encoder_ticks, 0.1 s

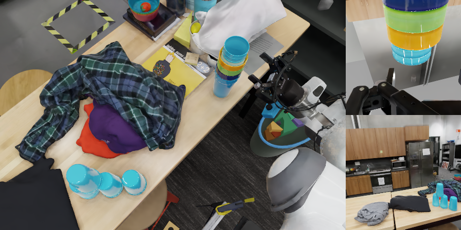R joints -97 58 7 -85 93 66 -137, 616 253 249, -15 90 41, -98 -19 4, 88. Camera 123 149 909, 30 26 -92, 65 -76 0
950,2711,2122,1077,3104,2804,487,88

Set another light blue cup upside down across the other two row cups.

949,2732,2128,1097,3124,2818,459,88
